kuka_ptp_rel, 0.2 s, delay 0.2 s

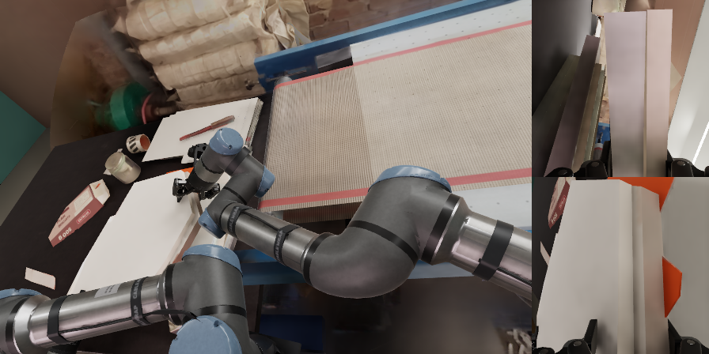R joints -22 -175 -17 -34 117 51, 403 661 220, -18 75 -64, 38 -55 -75, 58. L joints 27 -168 -54 -152 27 90, 80 981 125, 99 1 10, -10 21 97, 42. Camera -7 5 899, 53 44 -73, 26 -90 -35

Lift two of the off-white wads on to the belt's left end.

R: PTP_REL {A1 -0.07, A2 0.68, A3 -1.31, A4 0.71, A5 0.10, A6 -0.02}
R: GRIP(18.3)
L: PTP_REL {A1 0.03, A2 0.72, A3 -0.66, A4 0.21, A5 0.06, A6 0.14}
L: GRIP(2.0)
